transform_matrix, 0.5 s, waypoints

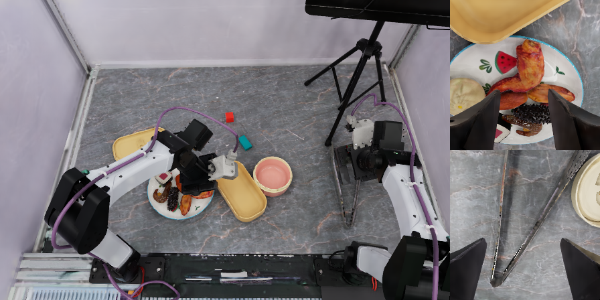R 254 -330 99, 50 5 -87, 22 -97 7, 84. L 227 119 73, 3 -32 -95, -100 -5 -2, 51. Camera -169 7 969, 49 3 -87, 1 -100 -3
right matrix: 0.840 0.220 0.497 0.254 0.224 -0.973 0.052 -0.330 0.495 0.068 -0.866 0.099; gripper: 0.084
left matrix: 0.042 -0.999 0.034 0.227 -0.946 -0.051 -0.321 0.119 0.322 -0.019 -0.947 0.073; gripper: 0.051

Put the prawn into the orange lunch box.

left matrix: 0.022 -1.000 0.009 0.223 -0.939 -0.023 -0.344 0.112 0.344 -0.001 -0.939 0.030; gripper: 0.050
